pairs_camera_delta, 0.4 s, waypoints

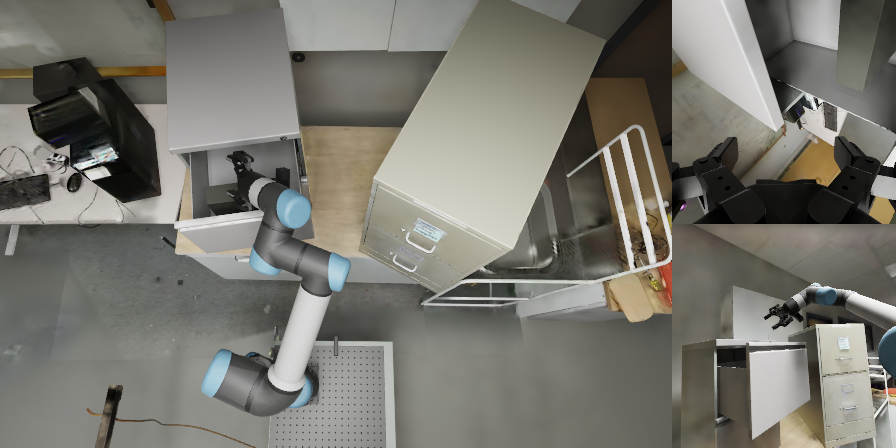R -275 -127 1058, -66 -34 67, -7 91 40, 85. Camera 1720, 0 -30 -95

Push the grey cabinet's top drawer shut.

position x=+28 y=+137 z=+49 rotation rx=+7.6 ry=+9.3 rz=-1.5 grip=+1
